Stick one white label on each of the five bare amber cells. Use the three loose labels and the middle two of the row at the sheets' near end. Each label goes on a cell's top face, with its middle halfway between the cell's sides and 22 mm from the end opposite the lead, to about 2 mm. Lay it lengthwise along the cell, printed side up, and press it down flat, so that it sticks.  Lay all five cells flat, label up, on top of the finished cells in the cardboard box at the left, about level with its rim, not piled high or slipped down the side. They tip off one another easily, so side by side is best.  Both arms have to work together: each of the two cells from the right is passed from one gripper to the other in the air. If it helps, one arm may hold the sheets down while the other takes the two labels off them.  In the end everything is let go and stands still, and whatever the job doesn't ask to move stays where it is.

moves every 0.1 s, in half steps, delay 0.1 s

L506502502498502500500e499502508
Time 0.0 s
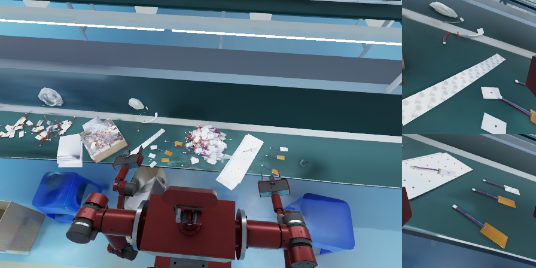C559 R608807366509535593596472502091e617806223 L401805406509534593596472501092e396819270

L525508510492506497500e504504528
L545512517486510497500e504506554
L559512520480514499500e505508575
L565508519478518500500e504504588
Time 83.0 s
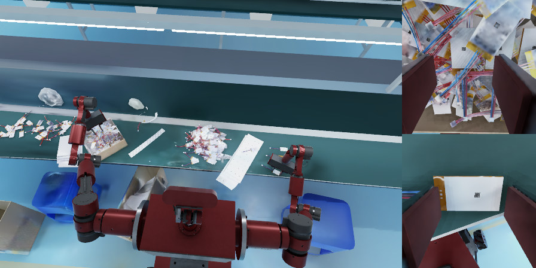C559 R628834376500600500587500451047e632800309 L337806437499600500580501560041e347756364

R500500500500590500461
R498500500500598502486
R496500500500598500500
R496502500500598500500
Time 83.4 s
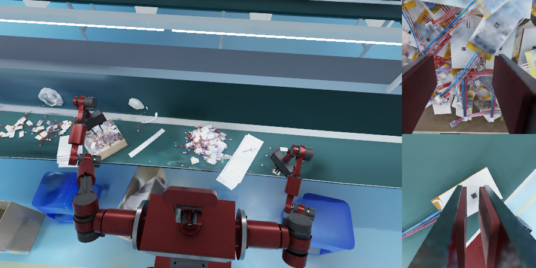C559 R629834377500600500540500408008e625802311 L337806437499600500580501560041e347756364

R496502500502598500500
R498500500500598500500
R498500500500598502500
R498506504500552500500
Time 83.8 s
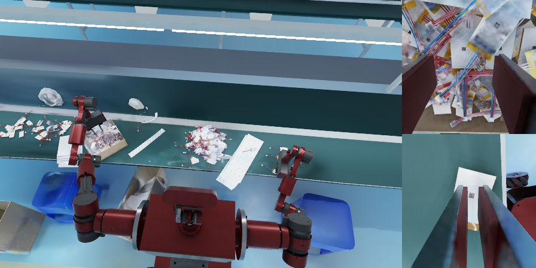C559 R629834376500600501463501407007e615804313 L337806437499600500580501560041e347756364

R500512506500508500500
R502512504
R502512502
R500510500
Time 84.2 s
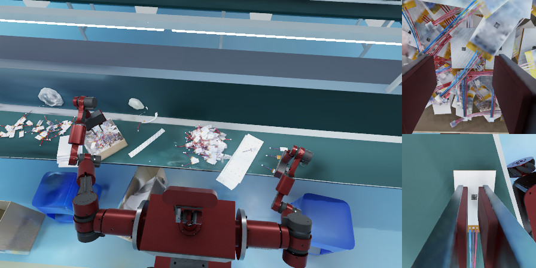C559 R629836377500600500451500413007e611804314 L337806437499600500580501560041e347756364

R500506500
R502494500
R502486500
R502490500500500500535
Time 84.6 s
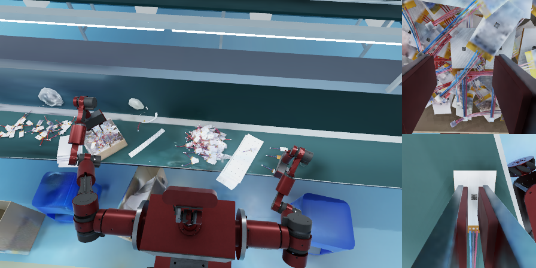C559 R629836377500600501451500413007e611804314 L337806437499600500580501560041e347756364

R504496498500500500535
R504498496500500500510
R504498498
R504500498
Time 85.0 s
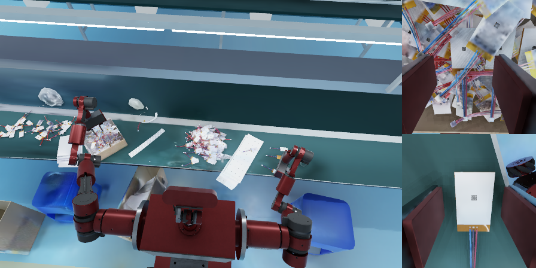C559 R629835377500600501451500413042e612804314 L337806437499600500580501560041e347756364

R504500496
R504498496
R504498498
R506498498
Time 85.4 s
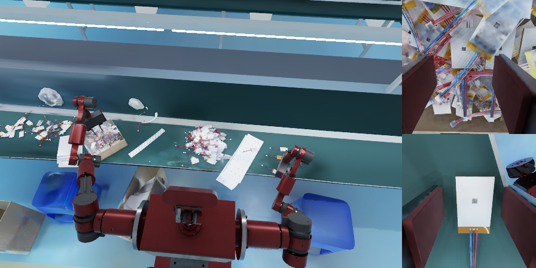C559 R630834376500600501451501413042e612804314 L337806437499600500580501560041e347756364

R504498498
hold
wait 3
R504506496
R509512493500502500500
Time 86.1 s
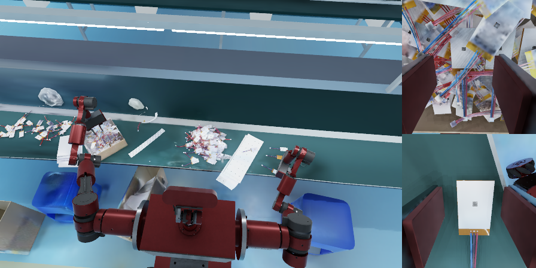C559 R631834376500600501451500413042e613804314 L337806437499600500580501560041e347756364

R507512492
R502510496
R500510500
R500506500500502500480
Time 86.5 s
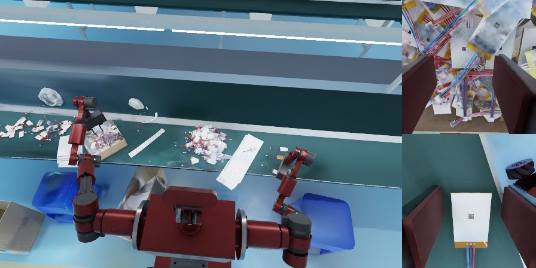C559 R632836375500600500450500413042e613805312 L337806437499600500580501560041e347756364

R500502500500502500480
R500500500500500500494
R500500500500500500495
R500502498500500500495
R500500500500500500495
R500488500500500500505
R500476500
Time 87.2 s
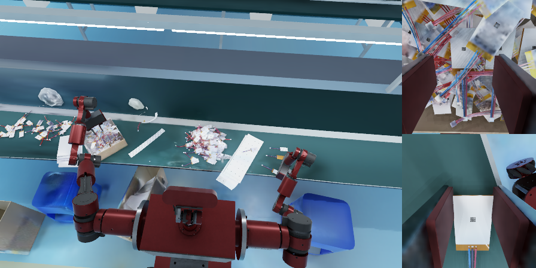C559 R632836375500600501449500414027e613805312 L337806437499600500580501560041e347756364

R500472500
R502472500
R502482500
R500494500
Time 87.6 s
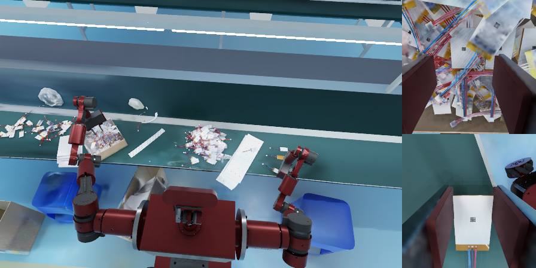C559 R632831375499600501449500414027e614804314 L337806437499600500580501560041e347756364

hold
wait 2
L516502503500506500500e506504502
L559506514502522498500e523512510
L619512525502544494500e547520517
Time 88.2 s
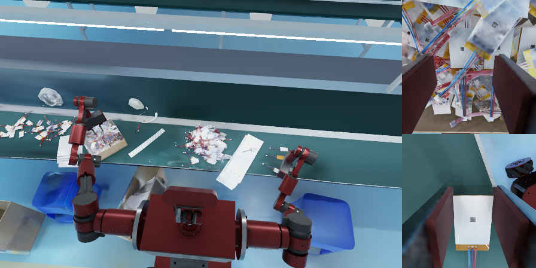C559 R632831375499600501449500414027e614804314 L340806438499600501582500557041e349757364

L676516529503564492500e572526525
L725514526507580490500e594530529
L764508511509592487500e610532528
L792496489511600485500e625530523
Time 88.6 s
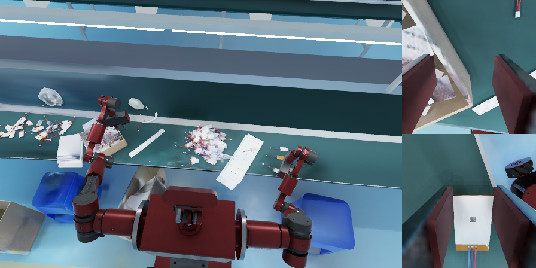C559 R632831375499600501449500414027e614804314 L381808444506600503600493507041e366762369

L808480462515606483500e635524518
L810464434517608481500e640520508
L797448407520608479500e640512500
L775436385522602477500e635506492
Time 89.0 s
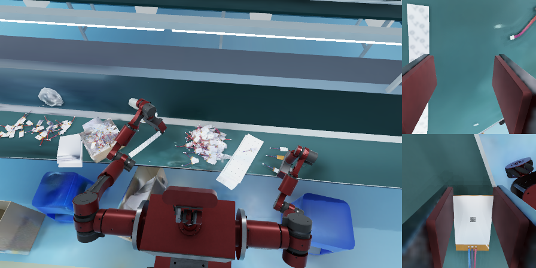C559 R632831375500600501449500414027e614804314 L447803434522597503571486431041e394767373

L740430375524592478500e623502485
L697430376524582480500e608496482
L654436387519566483500e589492482
L609448412513548487500e567492485
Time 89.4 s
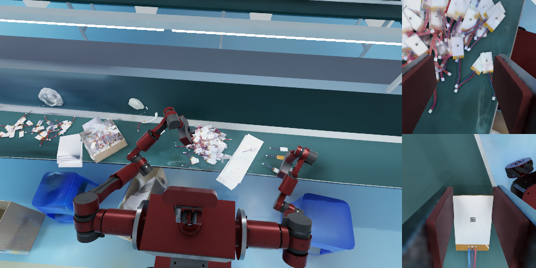C559 R632831375500600501449500414027e614804314 L495788408538593499509496401041e418767370

L562468446509528493500e539494491
L522490479502510496500e514498497
L502500498
hold
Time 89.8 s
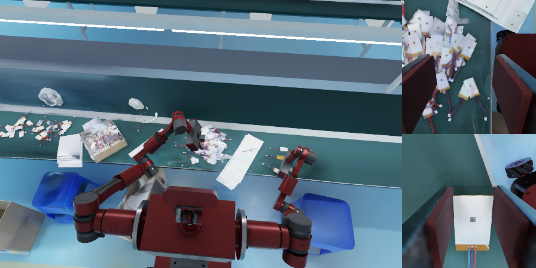C559 R632831375500600501449500414027e614804314 L507783398542591496491501400041e427766368

hold
hold
R471496518502498504500e485496511
R388488558507490515500e449490536
R286468599512478527500e403478563
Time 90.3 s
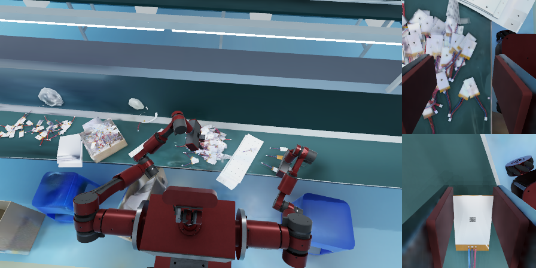C559 R626830378497600502451500413027e610802317 L507783398542591496491500400041e427766368

R207436611514470535500e368460581
R162402594513464537500e348442579
R302436544509478521500e411462544
R308426518507478519500e413458532
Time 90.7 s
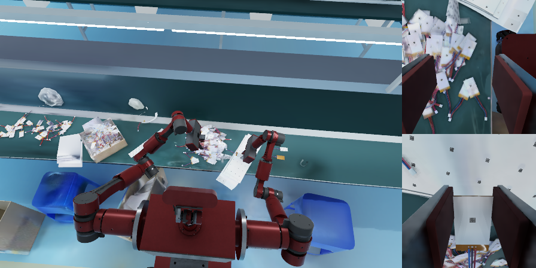C559 R569817398473596507470499405027e585794332 L507783398542591496491500400041e427766368

R237394505506470523500e381438540
R256394487507468521500e388436530
R355434482503480512500e431460513
R447474490502492504500e474484504
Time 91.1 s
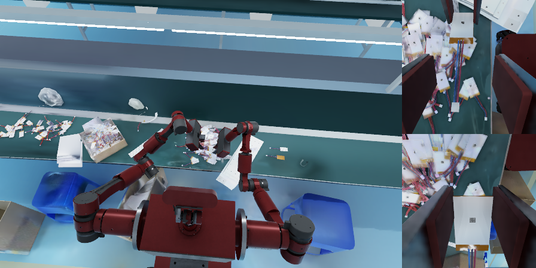C559 R523798397459591504489500401027e566784338 L507783398542591496491500400041e427766368

R490494497
hold
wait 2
L504508498
L508514497
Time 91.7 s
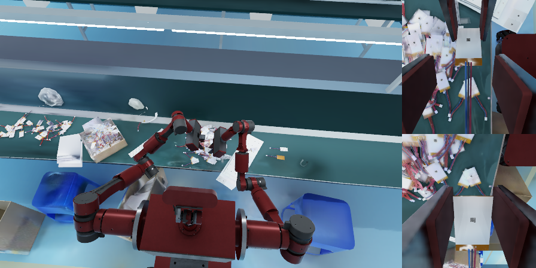C559 R519796396458591504491500400027e563782338 L507783398542591496491500400041e427766368

L508516497
L506514498
L506512498
L506512498
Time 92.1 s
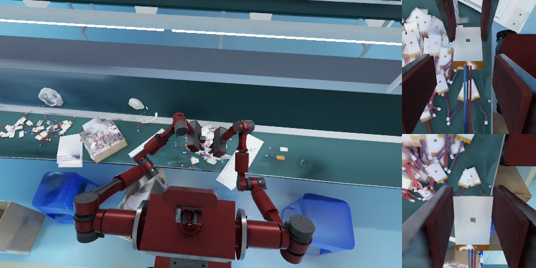C559 R519796396458591504491500400027e563782338 L508786398542591496491500400041e427768367

L504512498
L504510498
L504508498
L504508500
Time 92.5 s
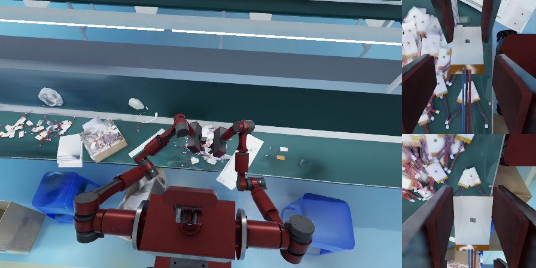C559 R519796396458591504491500400027e563782338 L509788398542591496491500400041e427769366

L504506500
L502506498
L502506498
L502506500
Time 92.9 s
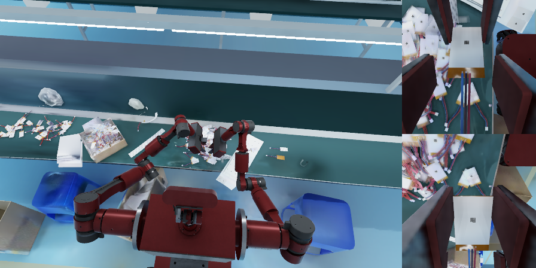C559 R519796396458591504491500400027e563782338 L510790398542591496491500400041e427770366

L502504500
L504504498
L502506498
L502504500
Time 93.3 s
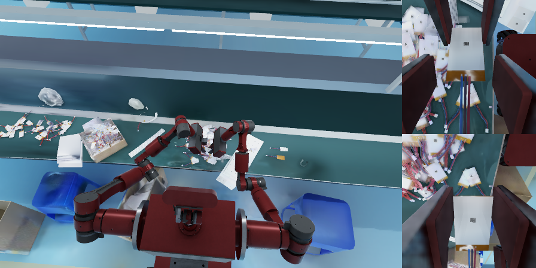C559 R519796396458591504491500400027e563782338 L510791397542591496491500400041e427770366

L502504500
L502504500
L504504498
L502506498
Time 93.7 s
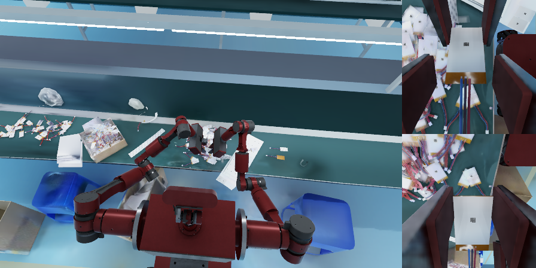C559 R519796396458591504491500400027e563782338 L511792397542591496491500400041e427771365

L502506500
hold
hold
hold
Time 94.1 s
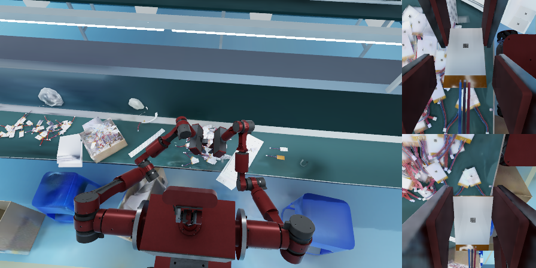C559 R519796396458591504491500400027e563782338 L511793397542591496491500400041e427771365

hold
L500498498
L502496498
L502498500500500500481
L500498500502500500481
L500500500500500500494
L500500500500500500495
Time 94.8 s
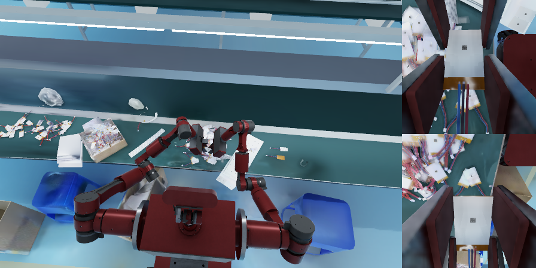C559 R519796397458591504491500400027e563782338 L511792397542591497491501400027e427771365

L500500500500500500495
L500500500500500500505
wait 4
R500500500500500500527
R500500500500500500527
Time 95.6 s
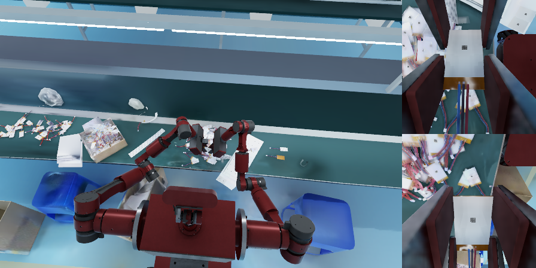C559 R519796397458591504491500400037e563782338 L511793397542591497491501400027e427771365

R500500500500500500507
hold
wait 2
R510494501
R520486499
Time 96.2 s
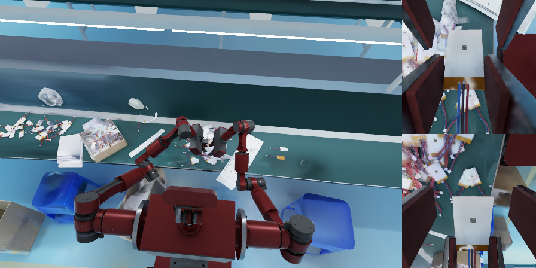C559 R519796397458591504491500400054e563782338 L511793397542591497491501400027e427771365

R524484498
R520488497
R510494501
R502498500
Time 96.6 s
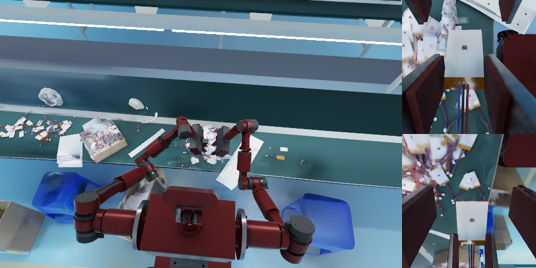C559 R523793396458591504491500400054e565782339 L511793397542591497491501400027e427771365

hold
hold
L489502509500494500500e494504500
L461510539500478500500e476516498
L418520576498456500500e452530497
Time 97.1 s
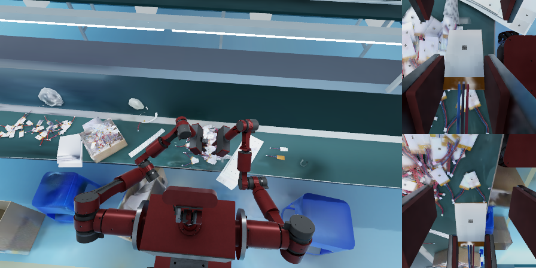C559 R523793396458591504491500400054e565782339 L510792399543590499495501400027e426772365

L372528609498436498500e428544493
L324534628502420498500e409554485
L274536632504406498500e393558476
L229530623506396498500e384556468
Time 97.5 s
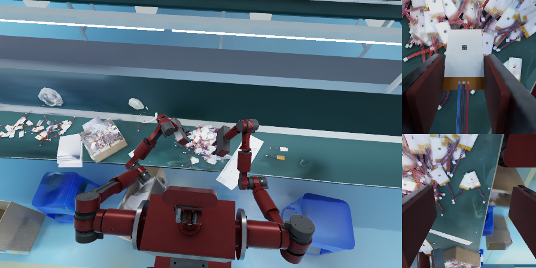C559 R523793396458591504491500400054e565782339 L478798423539590521547501412027e410781362

L190520602510390501500e377550459
L164500572516386501500e375542453
L157478534524390502500e378534445
L165456496528396502500e382524443
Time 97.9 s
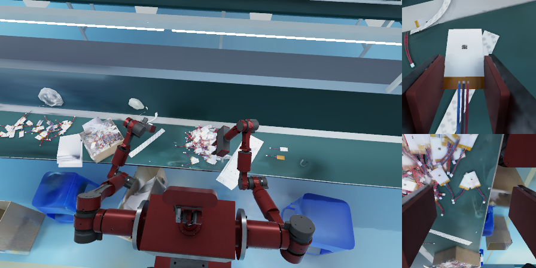C559 R523793396458591504491500400054e565782339 L410799443508585552597505478027e384791354

L194438466530406504500e394514446
L237426445532420506500e409506449
L290426437530434506500e425502457
L352438445524452506500e446498468
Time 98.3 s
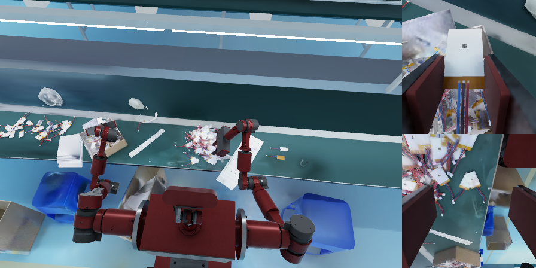C559 R523793396458591504491500400054e565782339 L348785435466570562589503545027e363794343

L416462466516474505500e469498480
L471486486506492502500e489500491
L494498498
hold
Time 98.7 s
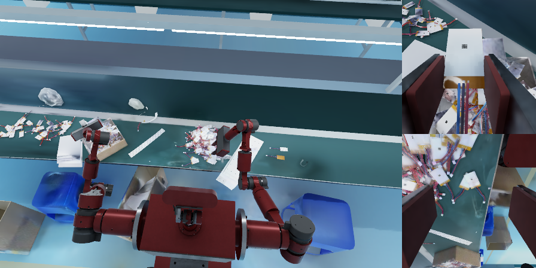C559 R523793396458591504491500400054e565782339 L332778429453563561580501560027e356794338

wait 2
L500518502e503508492
L500562506e511530465
L500610506e517548437
L500638500e518554419
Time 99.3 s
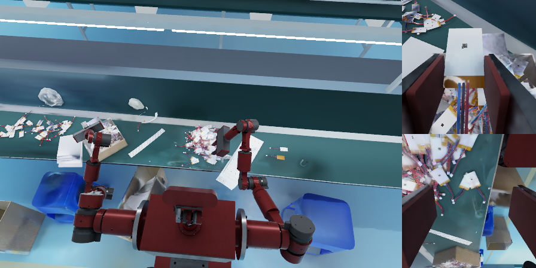C559 R523793396458591504491500400054e565782339 L332786430453563562580500560027e357798333

L501630490e518548421
L501588488e512530447
L500536494e503510480
L500506498
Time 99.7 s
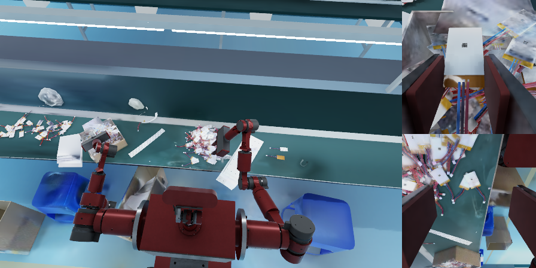C559 R523793396458591504491500400054e565782339 L332809429454564561580501560027e360807320

hold
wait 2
L500508500
L500516500
L500514500
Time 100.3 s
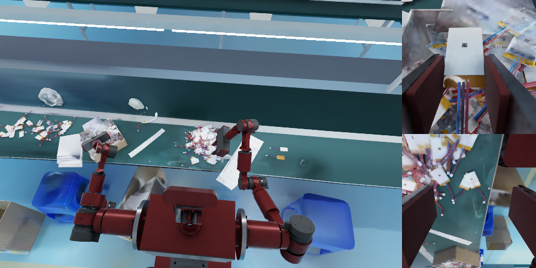C559 R523793396458591504491500400054e565782339 L332810429453563562580501560027e361807319

L500510500
L500510500
L500506500500500500514
L500502500500500500506
